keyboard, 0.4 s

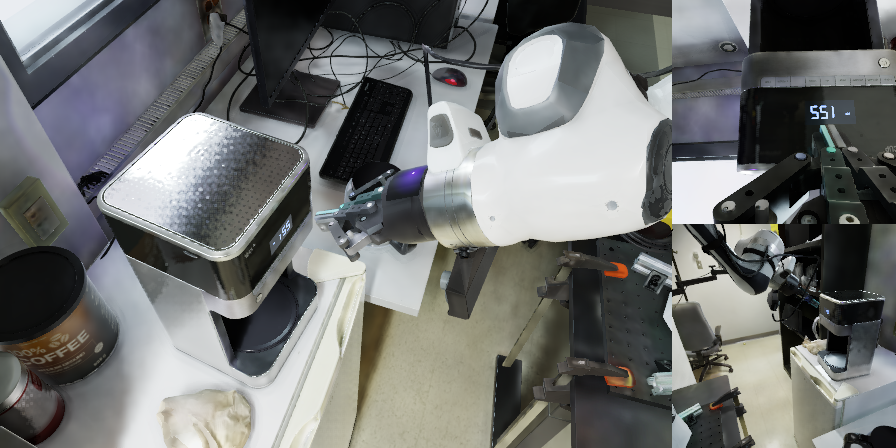R -12 444 373, -70 61 36, -47 -1 -88, 0. Camera 787, 0 77 64, 100 0 0

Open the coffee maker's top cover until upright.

-
